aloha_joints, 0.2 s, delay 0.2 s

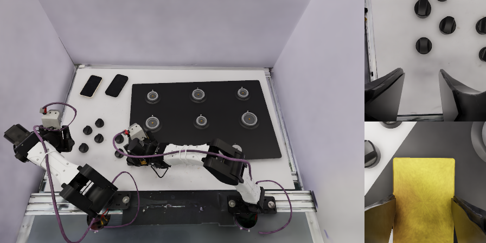R joints 72 123 84 -9 25 22, 218 176 54, 59 45 -67, 64 -77 4, 69. L joints 59 63 52 -52 38 48, 192 462 172, 71 -1 -71, 1 -100 2, 46. Camera -166 5 992, 50 -1 -87, 3 -100 2
[1.032, 1.105, 0.916, -0.905, 0.658, 0.843, 0.53, 1.251, 2.141, 1.464, -0.152, 0.433, 0.378, 0.81]

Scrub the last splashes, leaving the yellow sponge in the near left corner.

[1.032, 1.105, 0.916, -0.905, 0.658, 0.843, 0.54, 1.214, 2.175, 1.497, -0.189, 0.376, 0.362, 0.33]
